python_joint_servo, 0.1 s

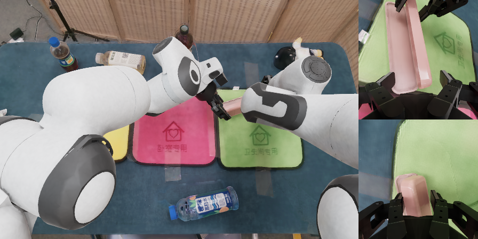R joints -7 32 3 -120 6 163 23, 632 -287 38, 22 4 -98, -95 -21 -22, 40. L joints -9 50 -19 -91 -40 135 31, 587 -150 39, -20 -64 -74, -88 -22 42, 75. Camera 235 -11 836, 36 2 -93, 7 -100 1
right.servo_j([-0.114, 0.550, 0.052, -2.087, 0.100, 2.848, 0.405])
right.gripper.move(0.040)
left.servo_j([-0.153, 0.867, -0.340, -1.589, -0.690, 2.352, 0.543])
left.gripper.move(0.075)

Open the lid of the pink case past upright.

right.servo_j([-0.388, 0.529, 0.320, -2.288, 0.206, 3.202, 0.213])
left.servo_j([-0.154, 0.875, -0.340, -1.578, -0.688, 2.349, 0.543])
